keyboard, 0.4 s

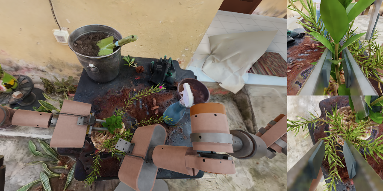R -19 438 61, -50 85 17, 35 1 94, 29. L -67 447 140, 94 34 4, 5 -1 -100, 15. Camera 605, 10 84 53, 99 -12 0

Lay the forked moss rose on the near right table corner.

R> a7 f10 w3 x1 L> x2
